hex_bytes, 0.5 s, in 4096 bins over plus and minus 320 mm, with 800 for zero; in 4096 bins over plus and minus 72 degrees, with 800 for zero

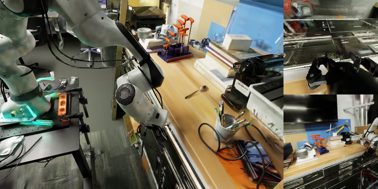R 93 611 498, 41 87 28, -31 -16 94, 84. Camera 859, 0 63 78, 100 0 0

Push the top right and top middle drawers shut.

7A47F9834804801800000
